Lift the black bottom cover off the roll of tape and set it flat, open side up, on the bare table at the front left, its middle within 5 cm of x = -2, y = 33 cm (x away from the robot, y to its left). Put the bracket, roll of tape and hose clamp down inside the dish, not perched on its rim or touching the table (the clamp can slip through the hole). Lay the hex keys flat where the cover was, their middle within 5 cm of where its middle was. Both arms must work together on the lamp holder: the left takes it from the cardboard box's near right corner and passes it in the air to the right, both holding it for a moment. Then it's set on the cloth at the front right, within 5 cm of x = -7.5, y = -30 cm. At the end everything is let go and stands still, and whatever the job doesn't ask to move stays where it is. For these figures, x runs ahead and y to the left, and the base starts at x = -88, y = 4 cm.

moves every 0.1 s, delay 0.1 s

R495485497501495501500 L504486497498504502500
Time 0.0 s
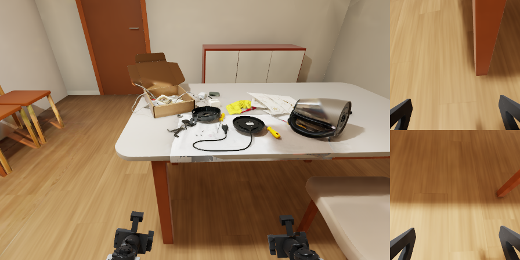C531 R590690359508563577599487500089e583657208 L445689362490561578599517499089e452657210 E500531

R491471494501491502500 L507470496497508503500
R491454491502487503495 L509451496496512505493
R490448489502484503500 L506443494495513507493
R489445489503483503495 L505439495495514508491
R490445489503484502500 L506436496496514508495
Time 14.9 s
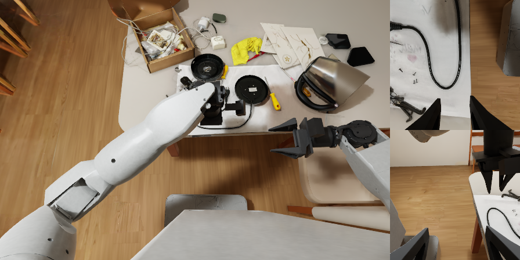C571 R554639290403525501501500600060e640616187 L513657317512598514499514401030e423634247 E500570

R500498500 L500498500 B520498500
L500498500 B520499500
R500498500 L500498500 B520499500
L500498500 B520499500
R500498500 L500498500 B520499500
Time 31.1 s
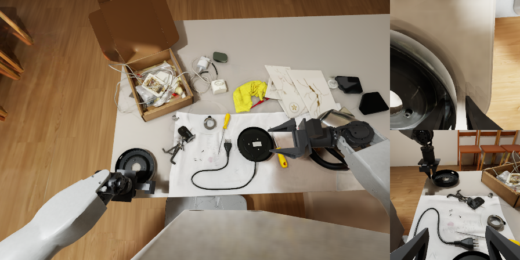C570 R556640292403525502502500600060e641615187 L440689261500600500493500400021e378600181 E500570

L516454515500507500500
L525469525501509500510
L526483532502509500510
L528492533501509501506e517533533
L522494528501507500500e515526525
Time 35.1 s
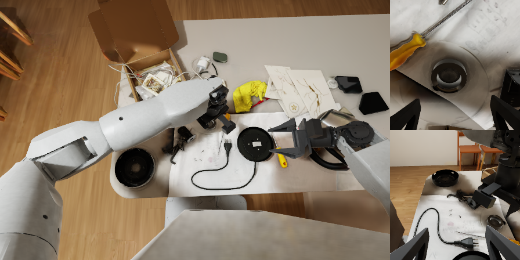C570 R556640292403525502502500600060e641615187 L515679325500600500422500437072e420616273 E500570

L500503504500501500500
L499499506
L499498503
L500497501
L500497501
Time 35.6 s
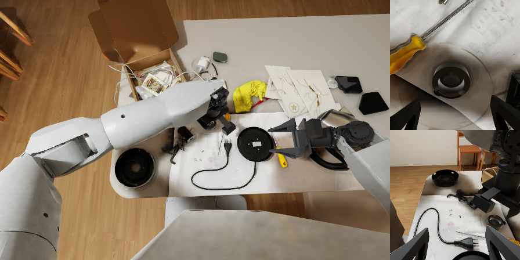C570 R556640292403525502502500600060e641615187 L515680325500600499422500438072e420615274 E500570

L500497501
L500498501
L500498501
L500498500
L500498500
L500498500
L500498500
L500498500
L500498500
L500498500
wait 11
L501510502
L501522504501499501500
L501529503
L501531499
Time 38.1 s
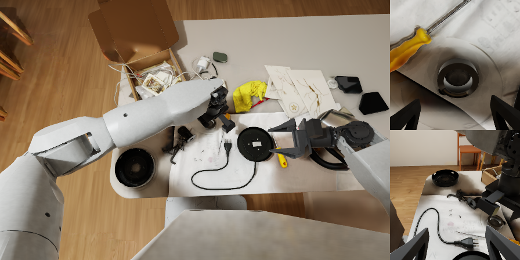C570 R556640292403525502502500600060e641615187 L516685328500600501423501437072e422616274 E500570

L501523495
L500514497
L500505499500501500495
L500500500500501500495
L499499500500500500490
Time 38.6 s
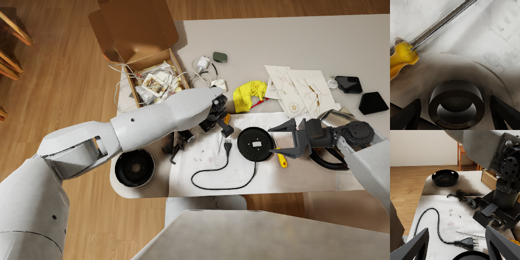C570 R556640292403525502502500600060e641615187 L516693326500600500422500438067e424618273 E500570

L499500500500500500490
L499500499500500500490
L499499500500500500490
L499499500500500500490
L499499500500500500490
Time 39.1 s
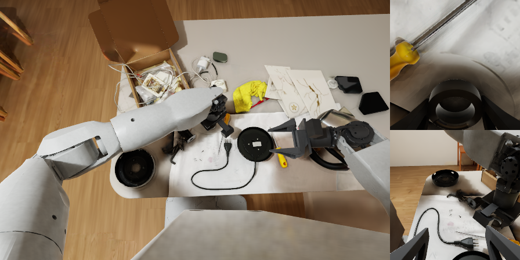C570 R556640292403525502502500600060e641615187 L516693326500600500422500438051e424618273 E500570

L500499500500500500495
L500499500500500500495
L499483500500500500495
L499467500500500500505
L490455494501504500500
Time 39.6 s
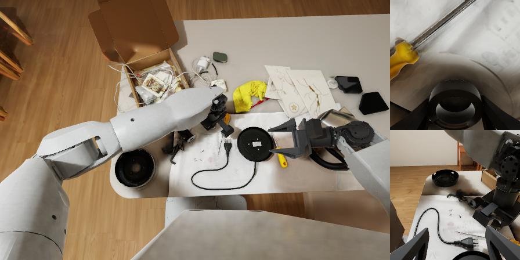C570 R556640292403525502502500600060e641615187 L516691326499600499421499438051e423617273 E500570

L479450493501508500500e465471508
L466468487501512500500e459471501
L461486488501513501500
L462498484500512501500
L464502478499513501500
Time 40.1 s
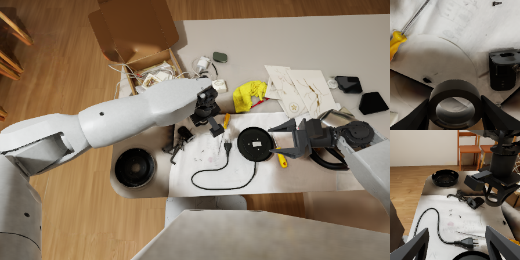C570 R556640292403525502502500600060e641615187 L503676321500600500411500454051e407607273 E500570

L466499479500513500500
L465499481500512501500
L464500482500512501500
L464500480500513501500
L465500481500513501500
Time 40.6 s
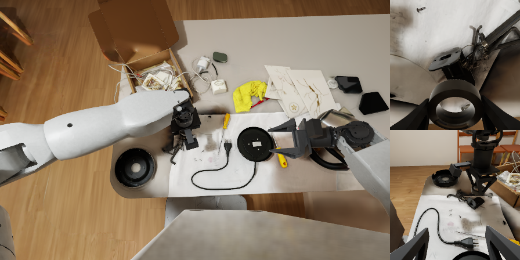C570 R556640292403525502502500600060e641615187 L488676312501600501403501477051e392600265 E500570

L465500481499513501500
L465499480499513501500
L465499481500512501500
L464499481500512500500
L464499481500513500500
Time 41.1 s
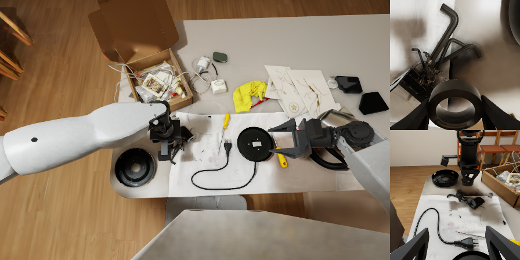C570 R556640292403525502502500600060e641615187 L473677305501600500400501498051e380592257 E500570

L464499480499512501500
L464500479499512501500
L465500479500513501500
L466500480500512501500
L478499486499506501500
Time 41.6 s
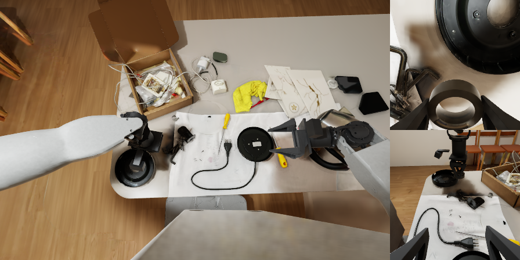C570 R556640292403525502502500600060e641615187 L455677296501600501403501524051e370582245 E500570

L484503490499504501500
L487507491500505500500
L487508491500505500500
L486507489499504501500
L489505492
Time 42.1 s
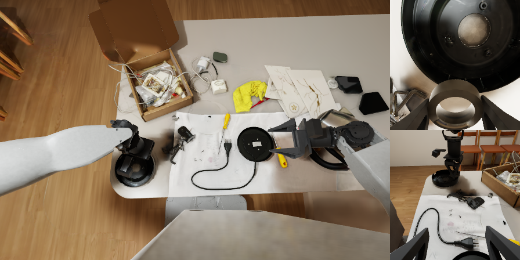C570 R556640292403525502502500600060e641615187 L449680292501600500405501532051e366578240 E500570

L492504495500502501500
L493504495
L493504494499502500500
L492503494
L491503495500502501500
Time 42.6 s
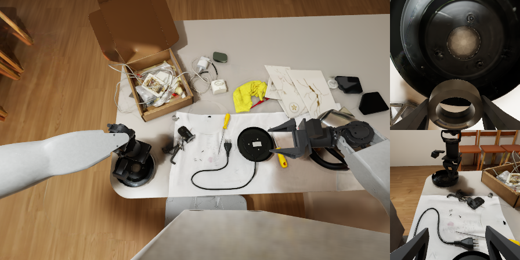C570 R556640292403525502502500600060e641615187 L447682290501600500406501535051e365578239 E500570

L494502496
L497500497
L500499498
L500499498
L499499498
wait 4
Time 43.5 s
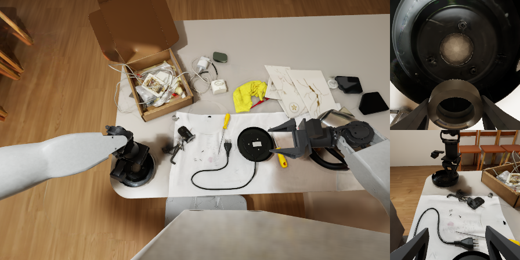C570 R556640292403525502502500600060e641615187 L445683289500600501407500536051e365577238 E500570

hold
hold
L500498500
L500498500
L500498500
L501498500
L501498500
hold
hold
hold
L500498501
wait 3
L500498500
hold
L500506499
L499514498499500499500
L498519497
L500519497
L501510498500500500514
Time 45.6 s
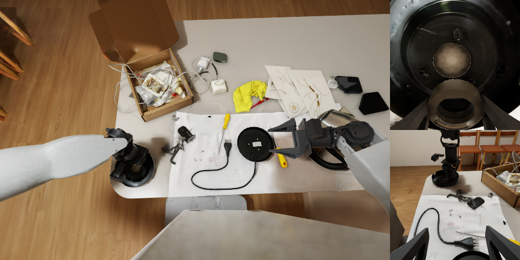C570 R556640292403525502502500600060e641615187 L443690288500600499407500536051e365578238 E500570

L502503499500500500509
L501499500500500500505
hold
hold
hold
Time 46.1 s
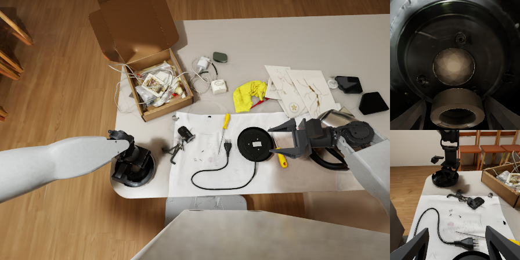C570 R556640292403525502502500600060e641615187 L444691288500600499407501536061e366579238 E500570

L500485501
L500472501
L511459502500504499500
L516452509502507500500
L528465512502510499495
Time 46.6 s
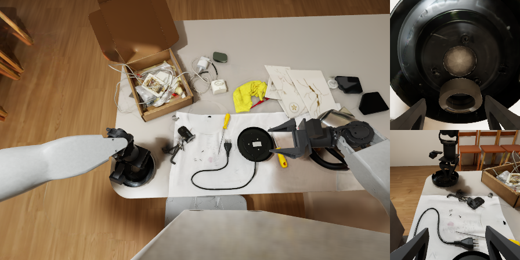C570 R556640292403525502502500600060e641615187 L446682287500600498408500539061e365577238 E500570

L535481510501512499495
L537491509501512499500
L538493508500512499500
L538494509500512499500e517509532
L537493512501512499500e518506534
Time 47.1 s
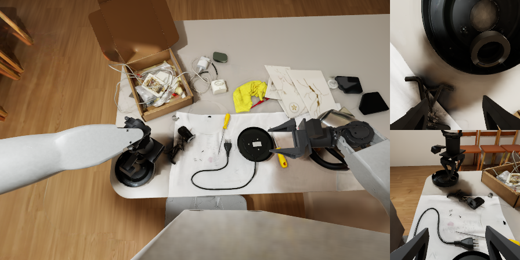C570 R556640292403525502502500600060e641615187 L463675291500600499418501557056e371582248 E500570

L534493514502511499495
L528495514502509499495
L522499509501507499500
L517499506501506500500
L510497505501504500500
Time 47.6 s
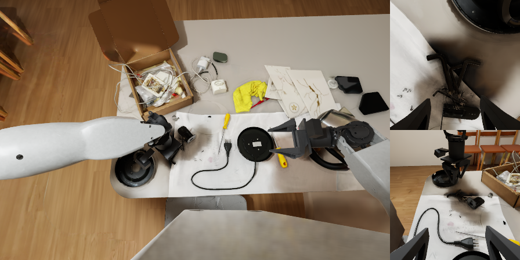C570 R556640292403525502502500600060e641615187 L476675294502600499427502568051e377585259 E500570

L506499506
L503504504
L502506503
L504505501500502500500
L503506500
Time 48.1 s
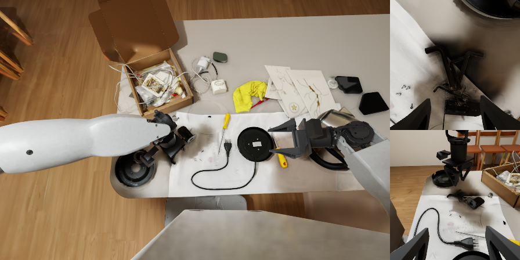C570 R556640292403525502502500600060e641615187 L478676296502600501428501570051e380586262 E500570

L502506500
L501504499
L501501499
hold
hold
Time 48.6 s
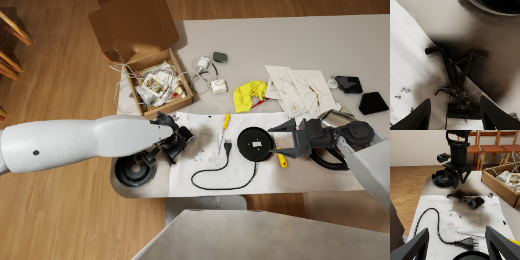C570 R556640292403525502502500600060e641615187 L479678296502600501429501571051e382588263 E500570

hold
L499514501499499501500
L499528502499498502500
L499535500499498502500
L502533497
L501521498
L500510500
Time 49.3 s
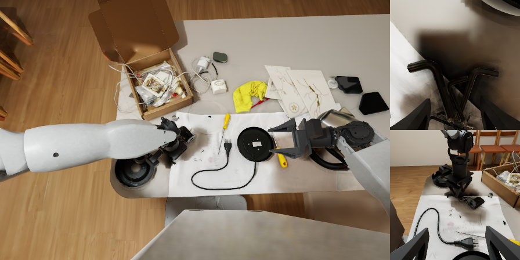C570 R556640292403525502502500600060e641615187 L478693297499600499428500569051e385593263 E500570

L501502501500499500492
L501499501500499500492
L501499500500500500485
L500499500500500500485
L500498500500499500485
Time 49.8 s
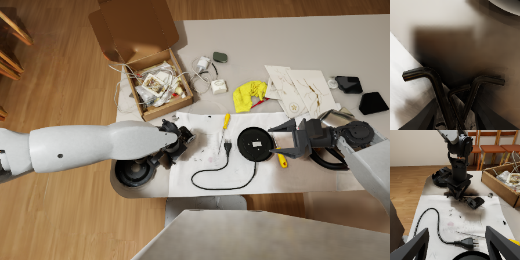C570 R556640292403525502502500600060e641615187 L478694296499600499428500569037e386594263 E500570

L500498501500499500485
L500499500500500500492
L500499500500500500492
L493496493500500500492
L487494486
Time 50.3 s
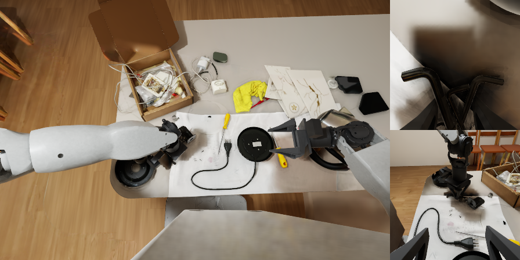C570 R556640292403525502502500600060e641615187 L478694296499600499428500569036e385593263 E500570

L488477488
L492461492
L506454508500497499490
L516453527502495499490
L523469535502494499490
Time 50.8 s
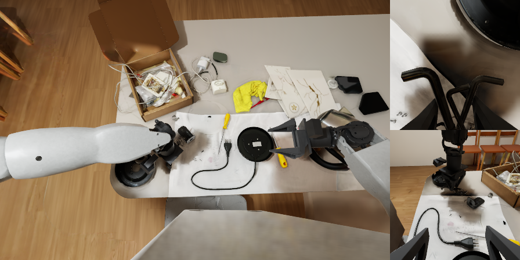C570 R556640292403525502502500600060e641615187 L475683293499600498425501566036e381589261 E500570

L526486533501494499490
L527495529501494499490
L526497529501493500490
L526496529500493500490
L526494532501493499490
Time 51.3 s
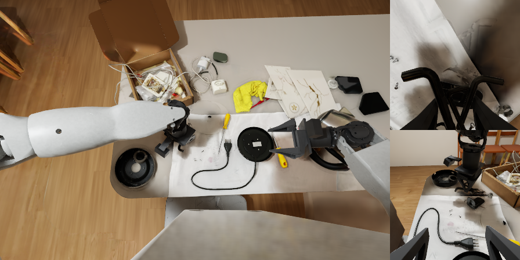C570 R556640292403525502502500600060e641615187 L488679308498600497417500555036e391592272 E500570

L527492534502493499490
L526494533501493499490e526498525
L526495530500494499490e526497525
L526495533501494499490
L525499532501493500490
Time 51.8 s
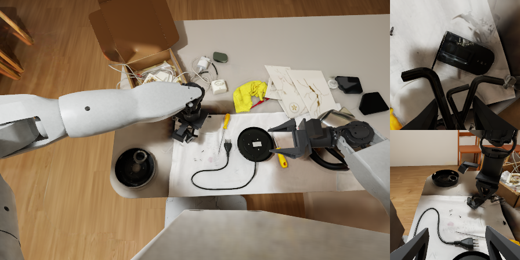C570 R556640292403525502502500600060e641615187 L499679323499600498410500544036e403594282 E500570

L523502527501494500490
L517499516501497499490
L510504509
L506509505500499499490
L502512506
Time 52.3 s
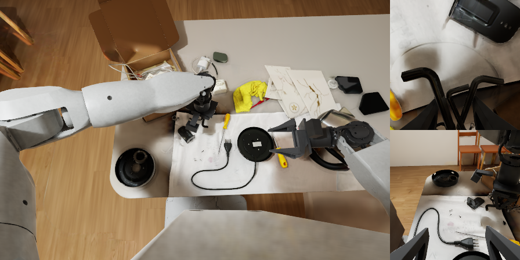C570 R556640292403525502502500600060e641615187 L506682330500600499408501539036e412596287 E500570

L502511503
L504508501
L504505501
L504503502
L503503503500500500490
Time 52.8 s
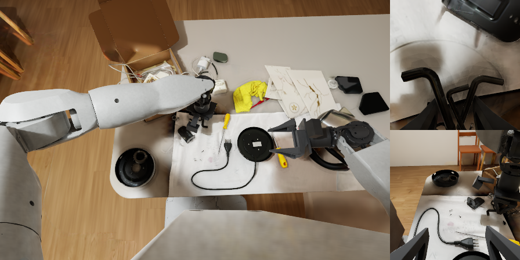C570 R556640292403525502502500600060e641615187 L506688332500600499407500537036e414599286 E500570

L502504502
L503503501
L502500500
L502497501
L502496501
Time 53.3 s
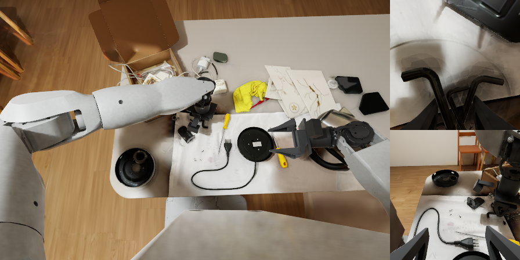C570 R556640292403525502502500600060e641615187 L507690332499600499407500537036e416600286 E500570

L502496501
L501496501
L501496501
L501496501
L501497501
L500497501
L500497500
L500497500
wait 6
L500507499501499500490
L500516499
L500512498501499500514
L500506496499499500508
L501501497500499500505
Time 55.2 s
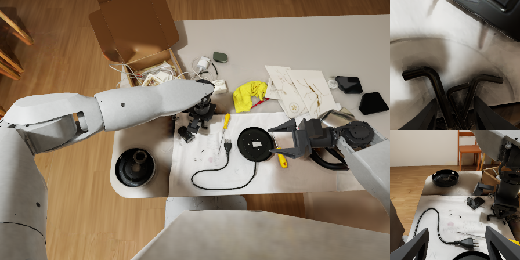C570 R556640292403525502502500600060e641615187 L506694333499600500407499536044e416601286 E500570

L501500498
hold
L501499498
L501484499
L501468499
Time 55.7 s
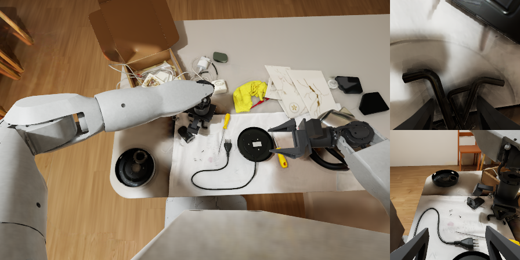C570 R556640292403525502502500600060e641615187 L507694332499600500407499536044e416601285 E500570

L499453494500503499500
L492443497502505500500
L486459485503510499500
L484479474503515498500
L484493475502512500500
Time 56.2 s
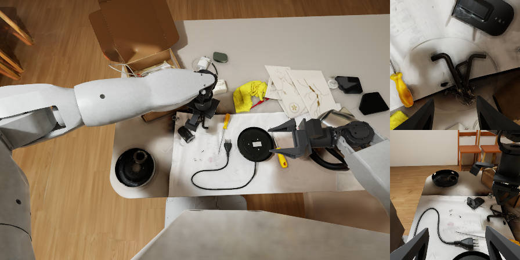C570 R556640292403525502502500600060e641615187 L506672327503600504413501549044e407593285 E500570

L482500469500512500493
L485497469502514499493
L488497473501511499500
L487499478501509500500e483489491
L487502480501510500500e485489492
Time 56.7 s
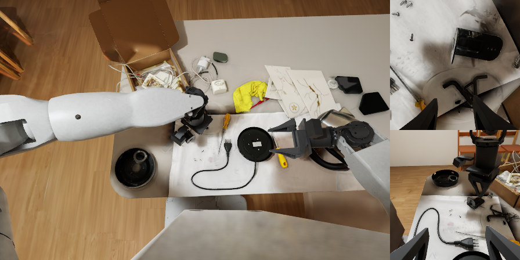C570 R556640292403525502502500600060e641615187 L500673313505600505424501565036e397591279 E500570

L489500481502509500500
L490497490502506499500
L494502494501504500500
L495506496
L497508497
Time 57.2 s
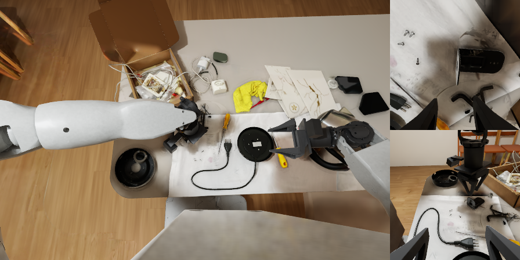C570 R556640292403525502502500600060e641615187 L497674308507600507431499573036e393589276 E500570

L498509496499501500500
L498509496
L497507499500501500500
L498507498
L498504498
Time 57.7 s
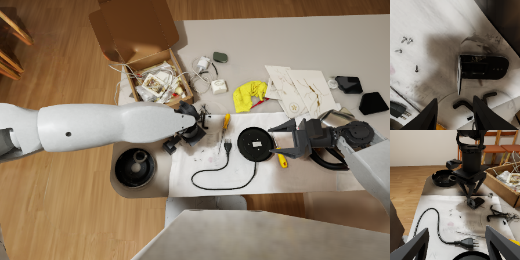C570 R556640292403525502502500600060e641615187 L497677307507600506433500574036e393590275 E500570

L498502499
hold
hold
L498507500
L498513501500501501500
L497519501
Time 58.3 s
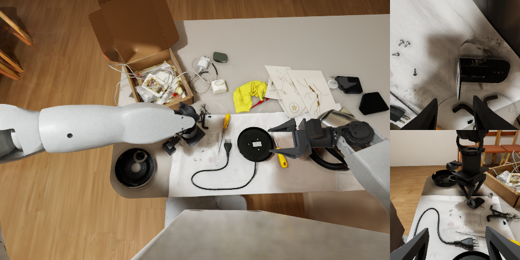C570 R556640292403525502502500600060e641615187 L496679307507600506433500574036e393591275 E500570

L498519500
L499514500
L500510500
L501504500500500500492
L501501500500500500492
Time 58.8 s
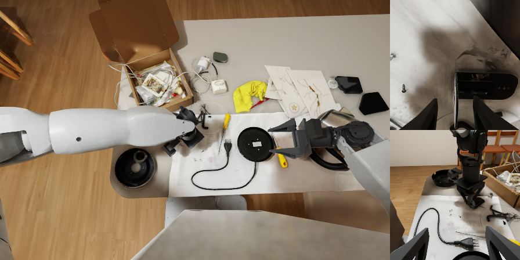C570 R556640292403525502502500600060e641615187 L496687307506600506434500575033e395593275 E500570

L500499500500500500485
L500499500500500500485
L499499500500500500486
L499499500500500500490
L500499500500500500492
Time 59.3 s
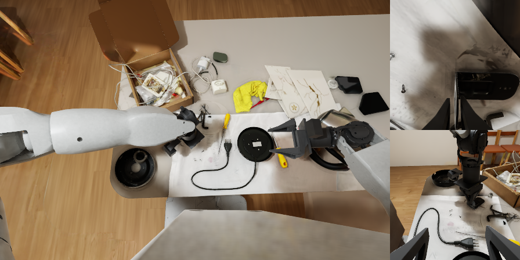C570 R556640292403525502502500600060e641615187 L496687307506600506434500575005e395594275 E500570

hold
hold
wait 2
L499485499
L498471499
L488461489500496500500
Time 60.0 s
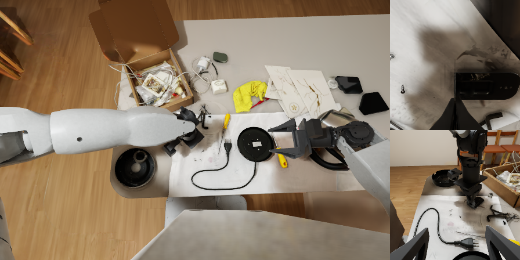C570 R556640292403525502502500600060e641615187 L496686306506600505434500575002e394593274 E500570

L476456486501493500500
L467472481501491500500
L465487479500491500500
L468495478500492500500
L468498475499492500500e475493464
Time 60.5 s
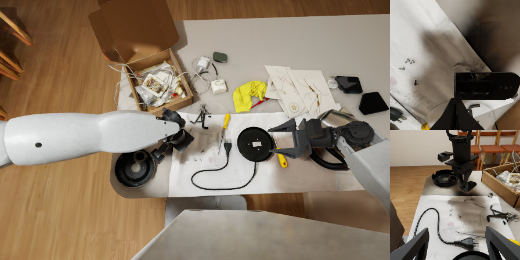C570 R556640292403525502502500600060e641615187 L483673298506600508424499565002e381585264 E500570

L469496474499491500500e476493461
L468498474499491501500
L468498474499492501500
L468496477500492500500
L469495478500492500500
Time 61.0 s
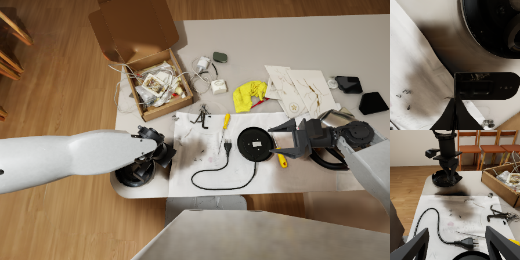C570 R556640292403525502502500600060e641615187 L470673287504600507416500555002e371582250 E500570

L468496477500491500500e481484461
L469497476500491500500e483484460
L470499474500492500500e484482462
L476500476498495501500
L483503483498496501500
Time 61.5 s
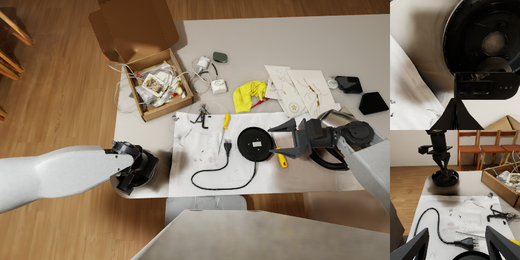C570 R556640292403525502502500600060e641615187 L456673278503600509410499543002e363575235 E500570

L489504491
L491504493501498499500
L489504493501498500500
L490503493500498501500
L492502494
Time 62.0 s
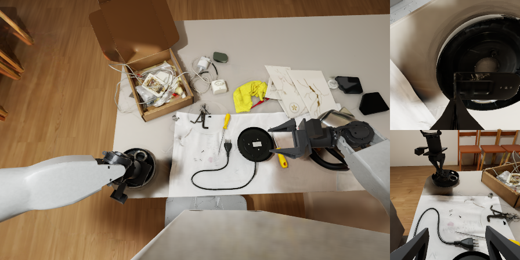C570 R556640292403525502502500600060e641615187 L451676273504600509408500539002e361572230 E500570

L494501496500498500500
L493501497
L493502496
L494501496e499498491
L496499498e499499493
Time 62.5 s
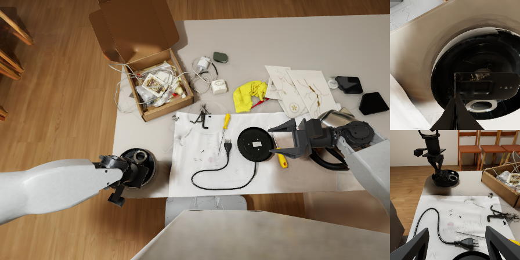C570 R556640292403525502502500600060e641615187 L449678272503600509407500538002e360571228 E500570

L497499496
L498499495
L498498499
L498497500
L499497500
